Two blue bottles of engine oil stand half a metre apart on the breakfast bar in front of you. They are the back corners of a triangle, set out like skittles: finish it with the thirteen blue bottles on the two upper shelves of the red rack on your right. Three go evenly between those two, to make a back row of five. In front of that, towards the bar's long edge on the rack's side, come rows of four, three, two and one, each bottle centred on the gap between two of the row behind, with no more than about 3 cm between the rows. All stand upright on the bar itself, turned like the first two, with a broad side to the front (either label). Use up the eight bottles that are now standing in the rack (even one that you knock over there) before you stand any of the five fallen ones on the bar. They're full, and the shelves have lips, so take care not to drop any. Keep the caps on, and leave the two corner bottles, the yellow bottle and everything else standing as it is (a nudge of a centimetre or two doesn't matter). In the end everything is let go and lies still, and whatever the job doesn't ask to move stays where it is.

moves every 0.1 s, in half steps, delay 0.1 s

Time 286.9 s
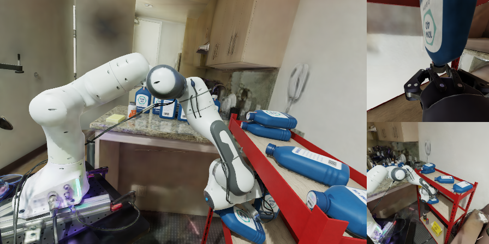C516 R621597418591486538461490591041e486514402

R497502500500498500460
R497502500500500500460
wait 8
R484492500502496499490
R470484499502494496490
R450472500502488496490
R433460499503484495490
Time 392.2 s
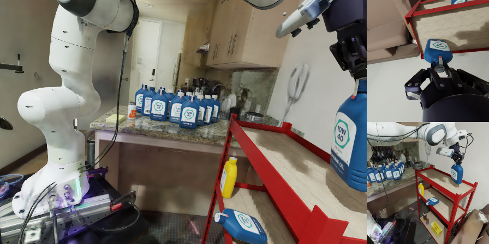C516 R586496326556582489520500598037e441468381

R499498498
hold
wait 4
R488496526500498500490
R474492553501494502490
R473492557501494502490
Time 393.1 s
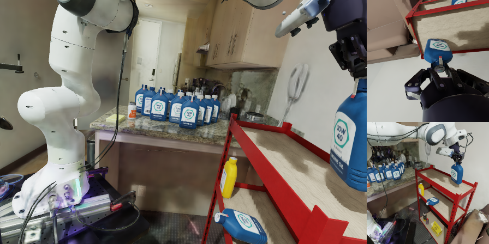C516 R585496327556582489520500598037e440467382

R463490571501492502490
R458490577500490503490
R452492585500488503490
R460494570500490503490
R458496575500488503490
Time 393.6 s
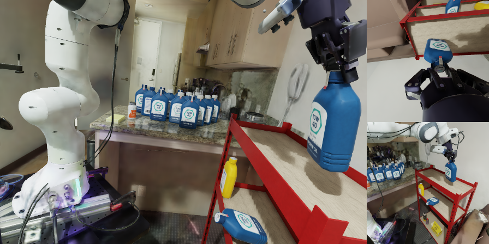C516 R579493341555583492514500599037e432464386

R455496577500488503490
R453498584500486503490
R459498572500488503490
R457496576500488503490
R455496577498486504490
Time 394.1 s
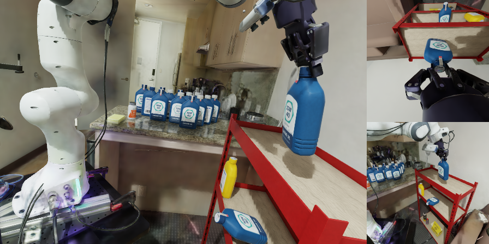C516 R572493355554584496507500600037e423462389

R453496584498484504490
R461496572497486503490
R460496573498486501490
R457498576497484503490
R453500584497482503490
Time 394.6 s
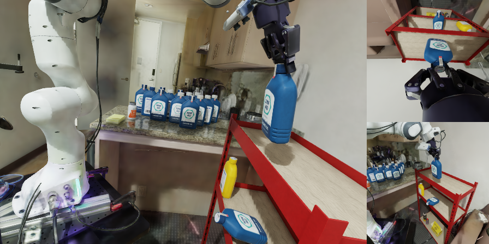C516 R565492367553585500500501600037e415461391

R460498570497484503490
R460498573497482503490
R458500575497482503490
R455500580497478503490
R463500568496480501490
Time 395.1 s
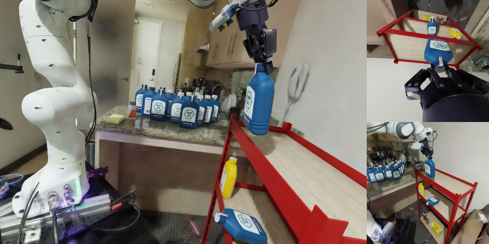C516 R558493381551586504491501600037e407460393

R461500572496478501490
R460502573497478500490
R456504581498474501490
R463502571498478501490
R461504575498476501490
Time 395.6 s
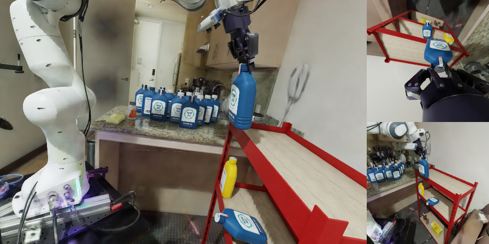C516 R550494394549587508481502598037e400461393

R459504579498474501490
R456508587500472500490
R464504575500474500490
R462506576500474500490
R458508577501470502490
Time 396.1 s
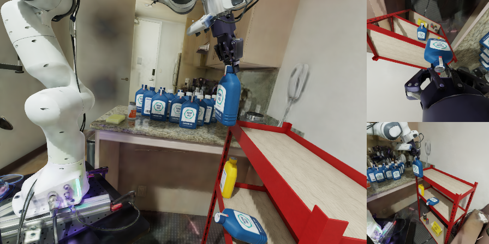C516 R542496409546588512468504595037e393462393

R456512584501468502490
R463508574501472502490
R461512575500472500490
R460514576500468500490
R455518583500466500490
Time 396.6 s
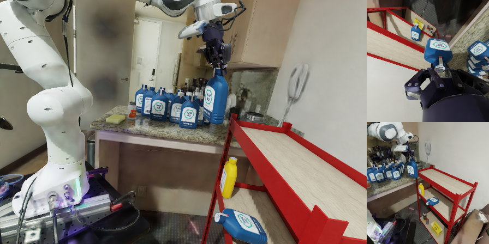C516 R534500421542589518454504589037e389463392

R463514571503470500490
R460514573500470500490
R460516576500466500490
R455520583500464500490e490504485
R463516571503468500490
